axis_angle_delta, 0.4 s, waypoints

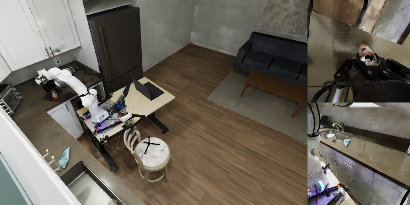R 252 -619 107, -2 2 -100, 88 47 -1, 59. Camera 423 1527 1480, -49 -55 -67, -74 67 0

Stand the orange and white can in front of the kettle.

position: -0.1 0.1 0.0; rotation: -0.51 -0.86 0.08 1.7; gripper: 8.8
